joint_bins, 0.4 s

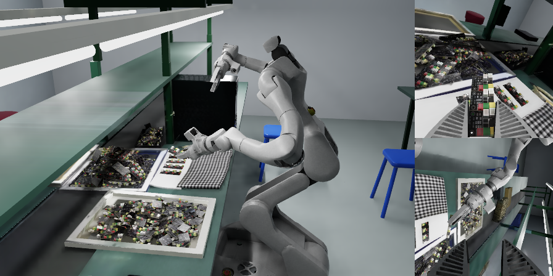R joints -61 -79 27 -103 35 77 71, 330 -162 425, 8 90 -42, -11 43 90, 51. L joints 98 51 -13 -147 -67 27 11, 416 105 140, 72 -52 -46, -40 -85 33, 39. Base. Camera -162 1709 841, 25 -90 -34, -96 -27 0

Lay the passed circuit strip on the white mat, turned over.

128 128 128 128 128 128 128 111 86 108 188 112 131 154 230 74 128 128 128
